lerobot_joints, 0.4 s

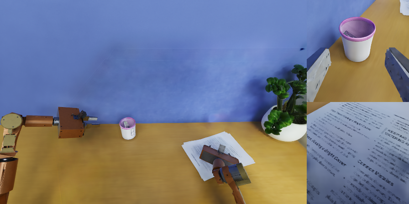R joints 122 -102 -88 -100 -43 69 44, 656 -344 19, 73 -42 -54, -50 -87 0, 84. L joints 39 91 -105 -103 -47 89 37, 699 271 180, 45 -77 -46, -86 -50 1, 42. Base. Camera 208 1 677, 80 0 -61, 0 -100 1
{"right_j1.pos": 121.9, "right_j2.pos": -101.9, "right_j3.pos": -87.5, "right_j4.pos": -99.7, "right_j5.pos": -43.4, "right_j6.pos": 68.9, "right_j7.pos": 44.2, "right_grip.pos": 100, "left_j1.pos": 39.2, "left_j2.pos": 91.1, "left_j3.pos": -105.2, "left_j4.pos": -102.6, "left_j5.pos": -47.2, "left_j6.pos": 88.6, "left_j7.pos": 36.6, "left_grip.pos": 50, "forward.pos": 0.0, "left.pos": 0.0, "turn_left.pos": 0.0}

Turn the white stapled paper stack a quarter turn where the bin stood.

{"right_j1.pos": 127.3, "right_j2.pos": -100.7, "right_j3.pos": -88.6, "right_j4.pos": -94.4, "right_j5.pos": -48.2, "right_j6.pos": 76.0, "right_j7.pos": 52.1, "right_grip.pos": 100, "left_j1.pos": 39.2, "left_j2.pos": 91.1, "left_j3.pos": -105.2, "left_j4.pos": -102.6, "left_j5.pos": -47.2, "left_j6.pos": 88.6, "left_j7.pos": 36.6, "left_grip.pos": 49, "forward.pos": 0.0, "left.pos": 0.0, "turn_left.pos": 0.0}
